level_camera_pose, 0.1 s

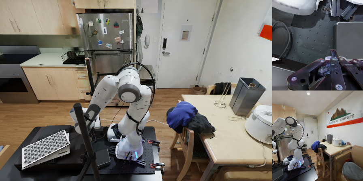R -319 915 685, 25 97 0, 33 -9 -94, 0. Camera 1017, 0 54 84, 100 0 0
R420729421525597500533491406000

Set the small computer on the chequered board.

R420728422521598500534493406000
